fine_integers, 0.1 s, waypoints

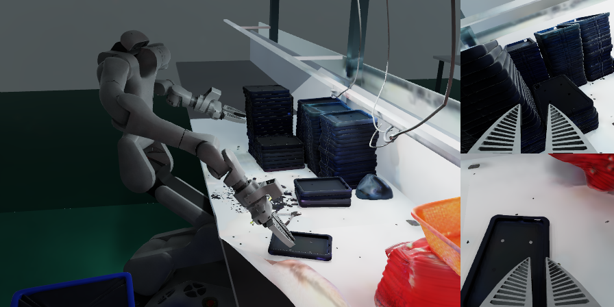R 721 -335 50, 63 14 -76, 21 -98 0, 20. L 309 407 223, 82 44 -36, 34 -89 -31, 41. Camera 1001 -1668 841, -32 88 -34, 94 34 0
72075,-33491,4996,-28679,-3014,-10467,2038,30886,40749,22288,-22668,-1771,-14285,4067

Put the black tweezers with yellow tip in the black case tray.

67545,-29911,6348,-27199,-6994,-9874,2252,30877,40782,22296,-22654,-1724,-14388,4128
